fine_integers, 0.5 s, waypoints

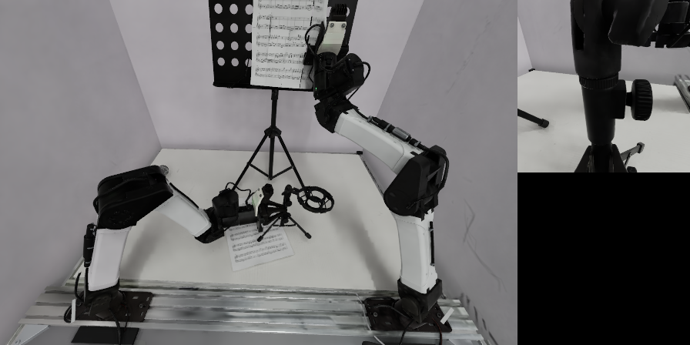R 497 -160 601, 75 -2 66, 2 100 1, 9. L 248 -71 143, 26 -97 -4, -97 -26 2, 13. Camera -178 1 665, 76 1 -65, 3 -100 1
49745,-15995,60073,134,8475,-127,861,24759,-7102,14287,14391,-10855,13587,1343

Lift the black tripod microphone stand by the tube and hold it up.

49838,-15898,59898,71,8498,-70,0,24862,-7094,15462,14064,-10707,13956,0
